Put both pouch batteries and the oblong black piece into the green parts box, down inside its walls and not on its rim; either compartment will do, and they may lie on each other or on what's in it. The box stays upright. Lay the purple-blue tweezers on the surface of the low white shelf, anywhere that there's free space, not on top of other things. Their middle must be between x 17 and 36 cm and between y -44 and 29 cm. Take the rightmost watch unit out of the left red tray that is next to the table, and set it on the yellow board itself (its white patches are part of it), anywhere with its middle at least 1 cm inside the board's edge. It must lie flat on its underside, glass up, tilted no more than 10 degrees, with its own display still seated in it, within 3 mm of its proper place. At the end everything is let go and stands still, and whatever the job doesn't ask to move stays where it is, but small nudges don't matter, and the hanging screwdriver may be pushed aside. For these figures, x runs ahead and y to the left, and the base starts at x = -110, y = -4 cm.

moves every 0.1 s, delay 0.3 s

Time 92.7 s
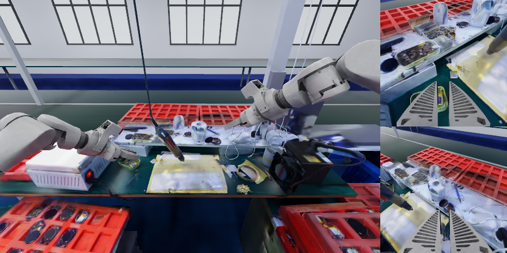C531 R541583387461571558582499557019e624549285 L443622386545570555575504434026e386564262 E500530

L508511503
L502504502e499498500
L499502501e498496500
L499502500
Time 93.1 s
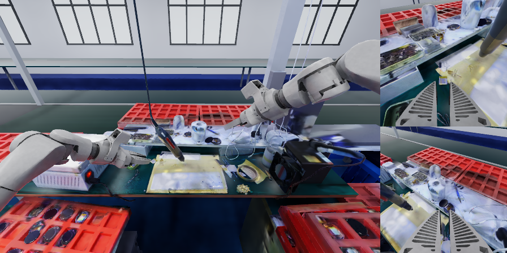C531 R541583387461571558582499557019e624549285 L453628385549566558574505432029e388571259 E500530

hold
hold
hold
hold
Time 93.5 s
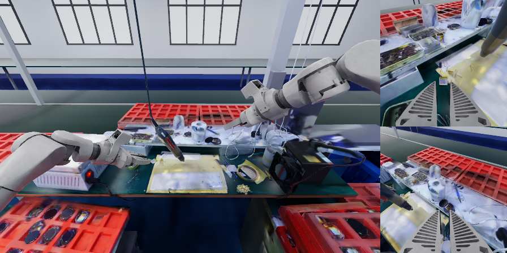C531 R541583387461571558582499557019e624549285 L453628386549565558574505433029e388571259 E500530

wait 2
L508505508
L515509517
L510503515
L505500513
